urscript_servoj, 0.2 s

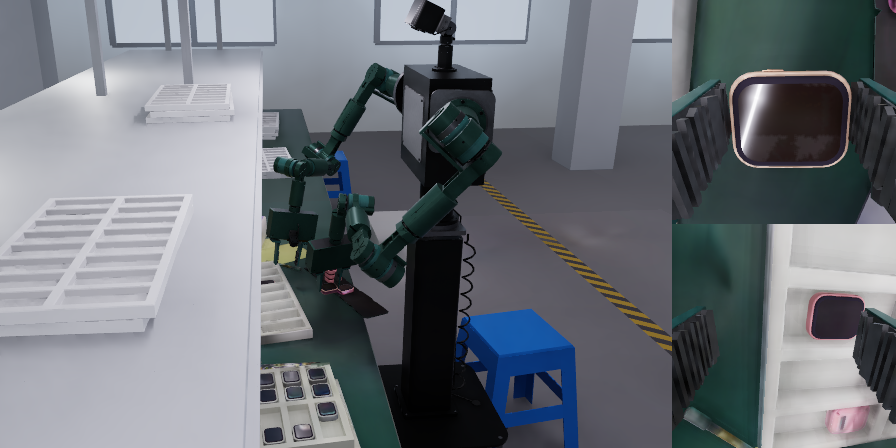R joints -62 78 51 -90 22 92 -50, 392 -152 95, 18 10 -98, 95 24 20, 63. L joints 48 90 -13 -87 -34 78 -24, 275 26 89, 10 -29 -95, -94 -33 0, 50. Camera 435 1775 920, -10 -93 -34, -99 10 0
servoj([-1.0882, 1.3574, 0.8837, -1.5688, 0.3923, 1.6127, -0.8768]) # right
rq_move(53) # right
servoj([0.8373, 1.5679, -0.2245, -1.5168, -0.5963, 1.3681, -0.4107]) # left
rq_move(95) # left

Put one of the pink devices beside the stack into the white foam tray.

servoj([-1.1223, 1.3352, 0.8515, -1.7035, 0.4510, 1.7324, -0.8522]) # right
rq_move(55) # right
servoj([0.8349, 1.3695, -0.2980, -1.5957, -0.6831, 1.2462, -0.2311]) # left
rq_move(128) # left
